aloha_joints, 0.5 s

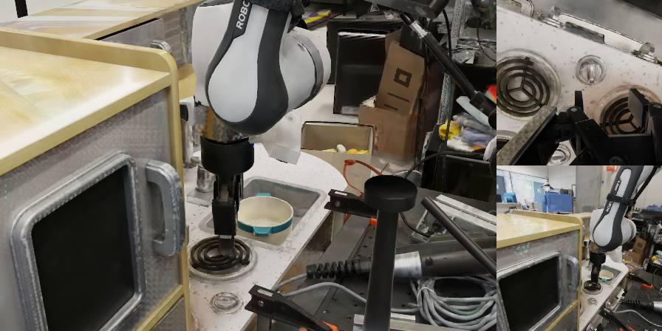R joints -2 33 -2 -135 -1 168 -26, 488 -31 133, -1 0 -100, -41 91 0, 50. Camera 90 635 626, 43 -79 -44, -88 -48 0
[-0.036, 0.583, -0.027, -2.349, -0.020, 2.938, -0.461, 0.57]

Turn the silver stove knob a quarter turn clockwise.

[-0.039, 0.594, -0.027, -2.331, -0.019, 2.930, -0.464, 0.57]
